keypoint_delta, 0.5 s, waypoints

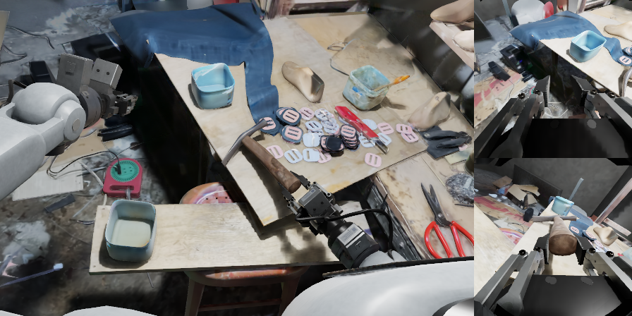R 182 756 484, -51 21 83, 73 -40 55, 36. L -184 661 622, 22 62 75, 96 0 -28, 37. Camera 838, 7 81 58, 100 -9 0

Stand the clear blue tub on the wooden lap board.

R499543496522474520474514480 L499500499505499500496500502
